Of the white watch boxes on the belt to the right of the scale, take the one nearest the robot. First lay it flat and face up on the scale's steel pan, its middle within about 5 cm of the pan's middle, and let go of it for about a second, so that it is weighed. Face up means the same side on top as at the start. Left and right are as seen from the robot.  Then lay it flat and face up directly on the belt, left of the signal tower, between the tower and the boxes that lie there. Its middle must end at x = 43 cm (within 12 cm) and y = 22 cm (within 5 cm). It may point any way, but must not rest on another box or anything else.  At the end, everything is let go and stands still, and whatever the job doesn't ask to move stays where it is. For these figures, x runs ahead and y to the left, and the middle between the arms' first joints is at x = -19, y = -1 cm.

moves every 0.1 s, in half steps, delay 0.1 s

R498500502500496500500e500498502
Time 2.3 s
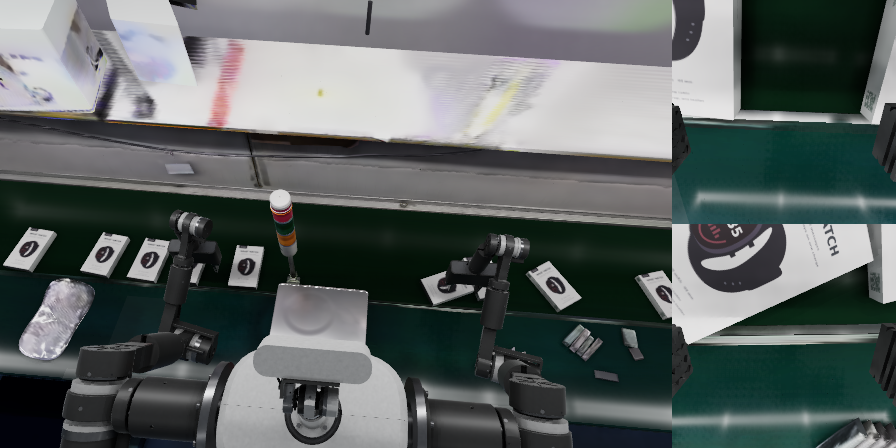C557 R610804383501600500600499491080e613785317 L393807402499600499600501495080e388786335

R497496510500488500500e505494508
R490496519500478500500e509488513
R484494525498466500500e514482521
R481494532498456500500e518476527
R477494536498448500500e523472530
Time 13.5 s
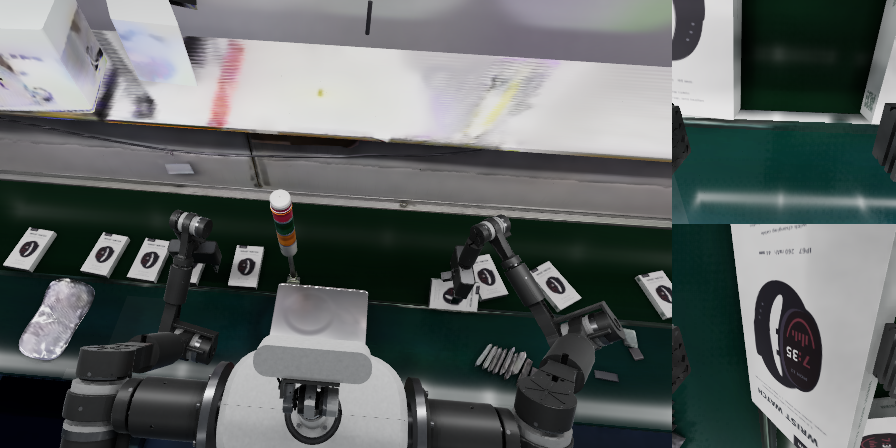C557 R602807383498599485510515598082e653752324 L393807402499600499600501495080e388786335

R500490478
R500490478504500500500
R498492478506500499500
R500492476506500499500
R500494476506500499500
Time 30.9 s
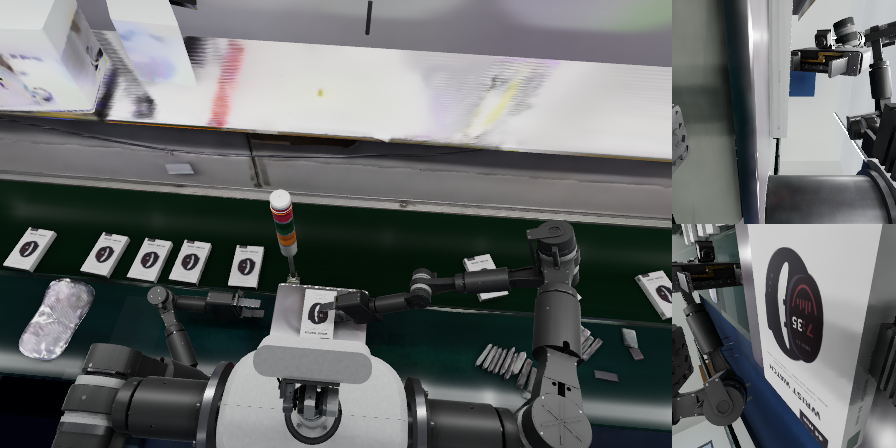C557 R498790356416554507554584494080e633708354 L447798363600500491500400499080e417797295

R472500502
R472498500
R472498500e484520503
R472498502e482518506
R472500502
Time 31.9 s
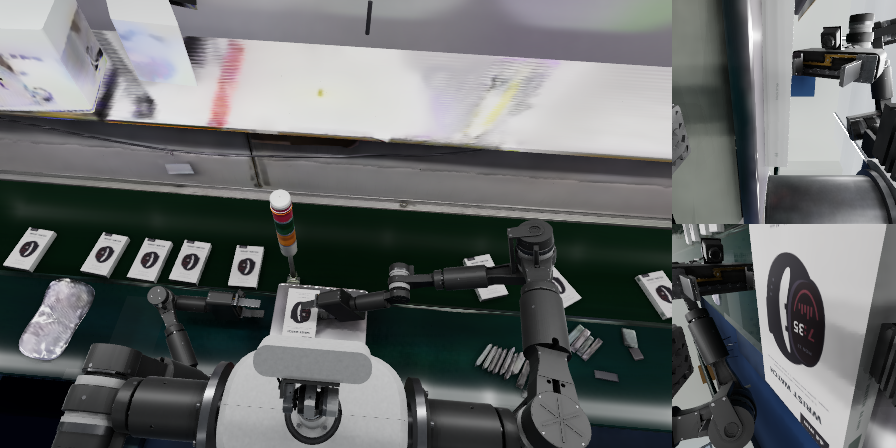C557 R484790358416554507554584494080e622713358 L447798363600500491500400499080e417797295

R472500500
R472498502
R472500502
R472500502
R472500500
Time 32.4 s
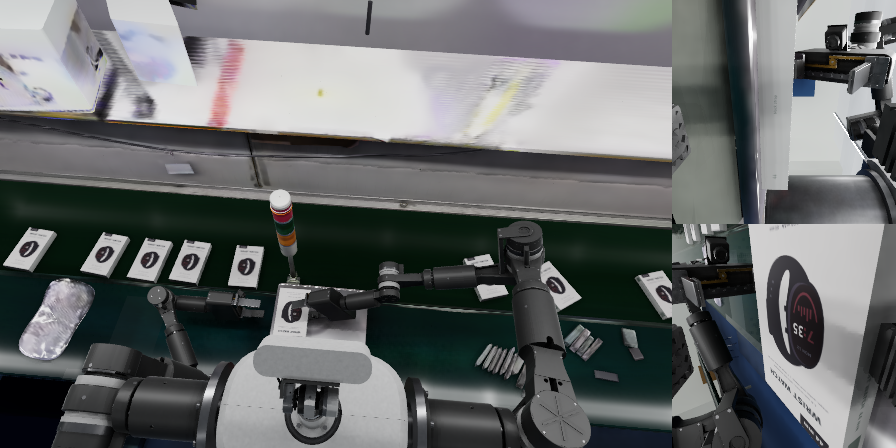C557 R477790358416554507554584494080e617716359 L447798363600500491500400499080e417797295

R472500502
R472500502
R482500500
R486500499
R482500502
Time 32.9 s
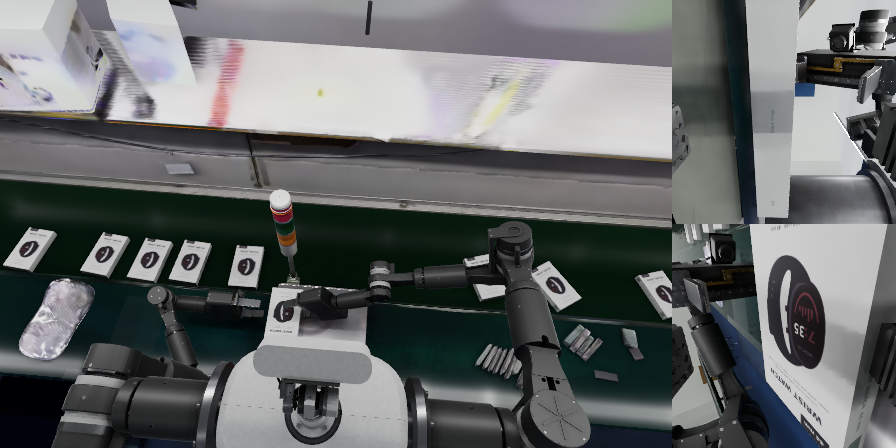C557 R472790359416554507554584494080e612718360 L447798363600500491500400499080e417797295

R482500502
R484500501
R484500501
R486500501
R488500501
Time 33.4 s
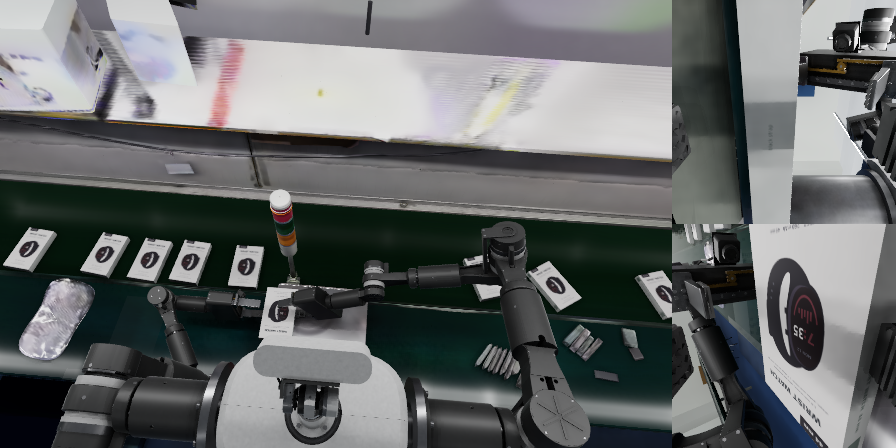C557 R468790359416554507554584494080e608719360 L447798363600500491500400499080e417797295

R492500501
hold
R506494499
R514490499
R514482499
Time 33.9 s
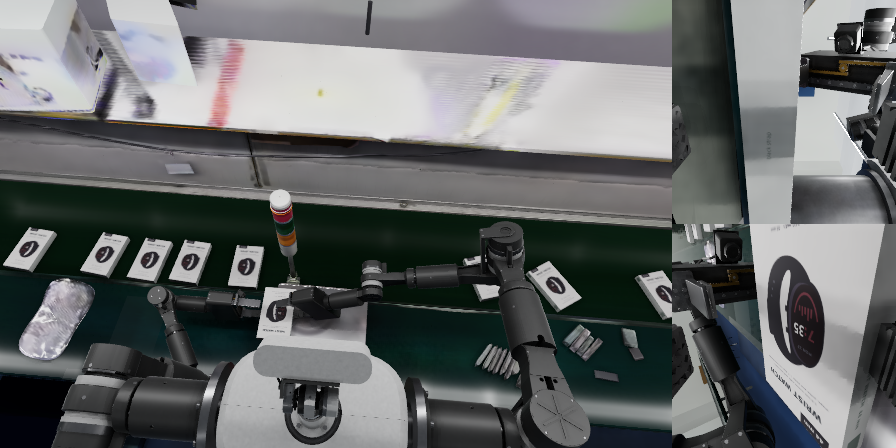C557 R467790359416554507553584494080e608719360 L447798363600500491500400499080e417797295

R512474501
R506480501
R502492504
hold
hold
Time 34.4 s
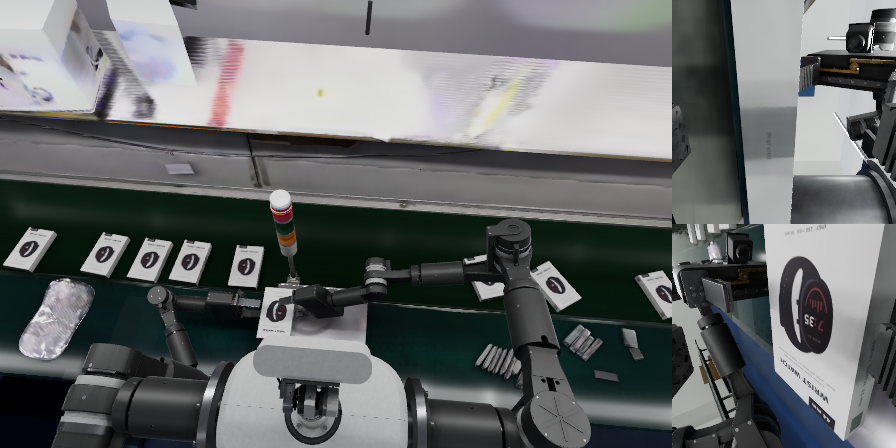C557 R469786359416554507553584494080e610716360 L447798363600500491500400499080e417797295

hold
hold
R510494501 L508502497500500500469
R518490500 L518504494500500500469
R514492503 L514502497500500500484e474510476
R514494503 L514500497e459514471
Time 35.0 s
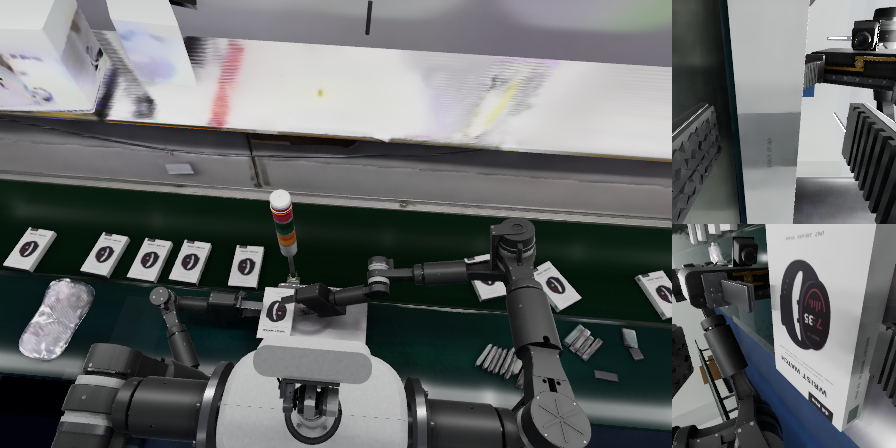C557 R471785359416554507554584494080e612714360 L449797363600500492500400499052e418797294

R516492503 L511508489
R514492503 L511506493
R514492503 L514502497e470508480
R514492501 L514502497e458510476
R514494501 L509508489
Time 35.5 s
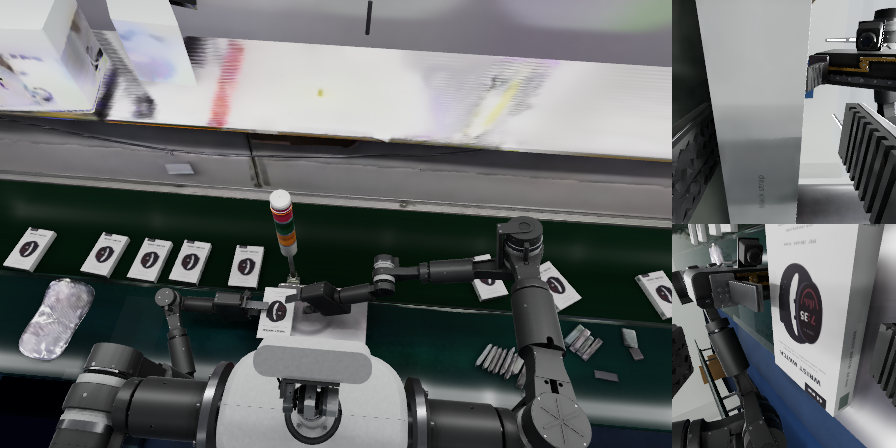C557 R474783360416554507554584494080e615712360 L453798362600500492500400499050e412799288

R510496501 L507504493
R506498501 L504502498500500500460e477504490
L502500500500500500460e475504492
L498504496500502502466
L500502500500500500477
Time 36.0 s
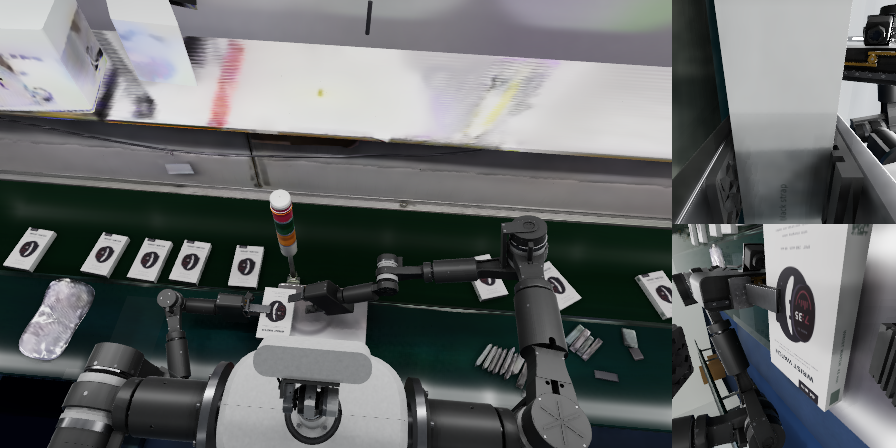C557 R476782360416554507554584494080e617710360 L454798362600500492500400499023e407800285

L500500500500500500477
L500500500500500500477
R502490500 L498490498
R506480501 L496482496
R508478501 L491478493e465506487
R508480501 L489478489e452506482
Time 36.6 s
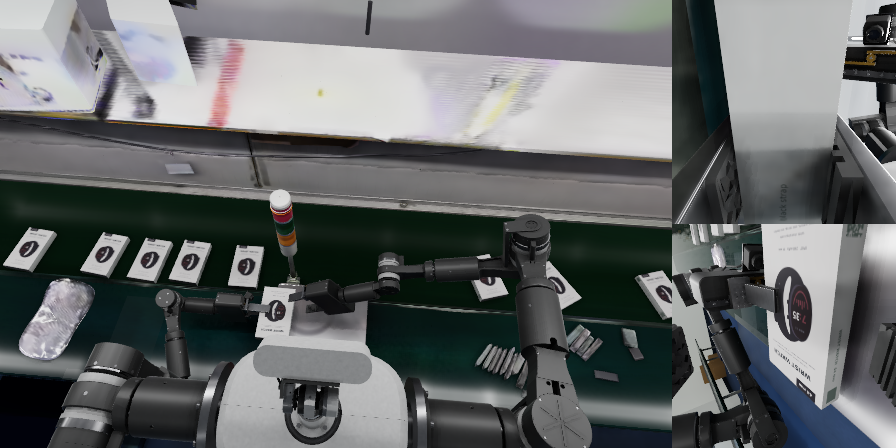C557 R477780360416554507554584494080e617709360 L453796361600500492500400499023e406800285

R506486501 L491490487
R502492502 L497498494
L500500500
hold
hold
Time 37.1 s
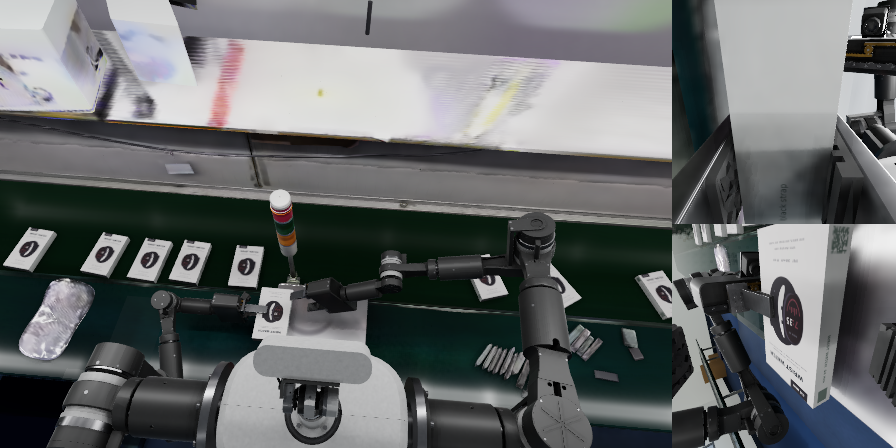C557 R478777360416554507554584494080e619706359 L452794360600501492500400499023e399801284

hold
L460496522500500502490e468500523
L370476571499494508490e400496573
L297444614501488512490e351482609
L322436600505488510490e372474595
L412462550504492506490e438484547
L477490512
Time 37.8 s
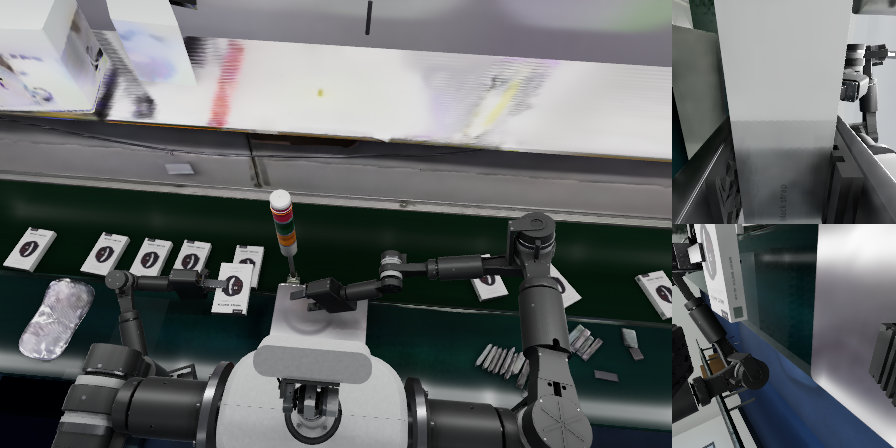C557 R478777360416554507554584494080e619706359 L420784377600505498505400499023e378798300

hold
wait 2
L505504514498498500490e503498510
L521516552494494503490e509496531
L543530601489492507490e515488563
L566542637487490513490e522480590
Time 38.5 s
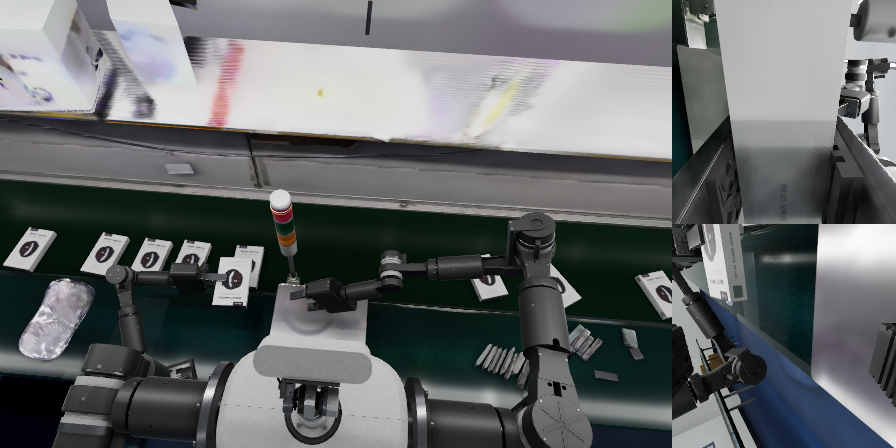C557 R478777360416554507554584494080e619706359 L421787385600508501508400503023e377796306

L582550660488488519490e529470606
L591556667490488527490e534458616
L592556665493488533490e536448619
L585550653499490536490e536442613
L572540634505494540490e533438604
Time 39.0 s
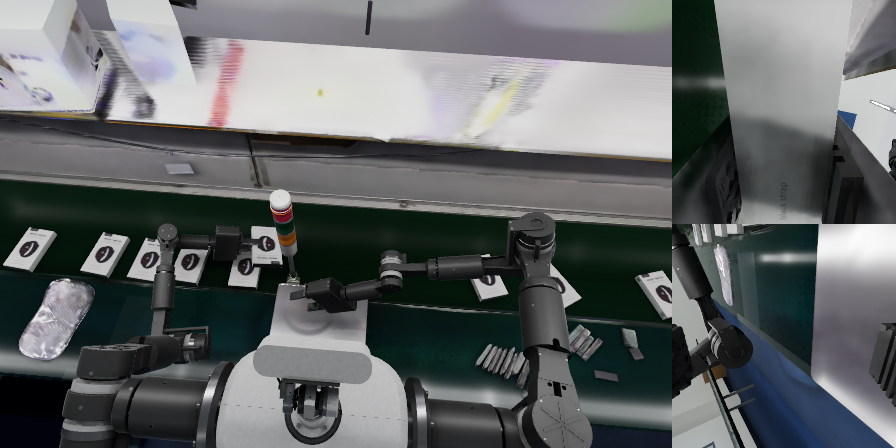C557 R478777360416554507554584494080e619706359 L441804427594533512531406515023e384787332

L552530610509496537490e527442584
L538514587511496529490e522452564
L520504550506498518490e513470537
L508498517503500506490e505486516
L502498504
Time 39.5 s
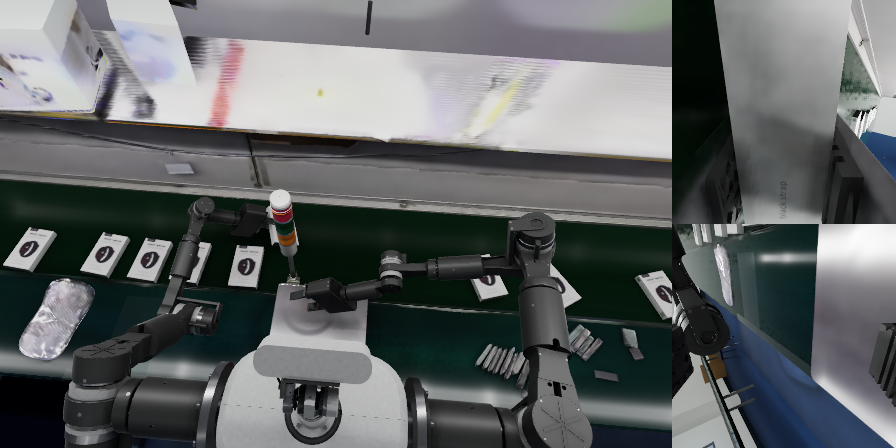C557 R478777360416554507554584494080e619706359 L451810449582554519553416512023e390776349

hold
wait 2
L504508500
L508516501
L510518499
L510518497
